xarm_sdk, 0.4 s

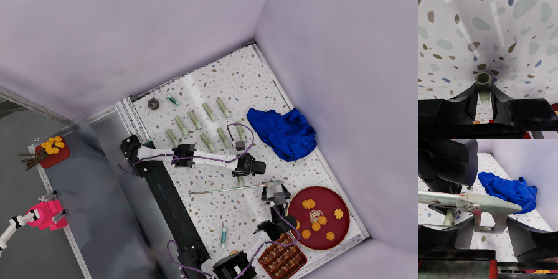R 465 -161 143, 46 88 -14, 88 -44 17, 70. L 380 -39 20, 5 8 -100, 91 -42 1, 25. Camera 219 -13 1434, 9 13 -99, 84 -54 0
right.set_servo_cartesian([464.6, -161.4, 142.6, 130.1, -77.4, 113.0])
right.set_gripper_position(670)
left.set_servo_cartesian([379.6, -38.8, 20.5, 179.5, -5.1, 65.2])
left.set_gripper_position(242)

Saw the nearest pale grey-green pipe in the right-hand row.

right.set_servo_cartesian([465.7, -153.9, 171.4, 120.2, -76.4, 123.6])
right.set_gripper_position(287)
left.set_servo_cartesian([379.4, -40.7, 33.5, 178.9, -3.5, 65.8])
left.set_gripper_position(0)
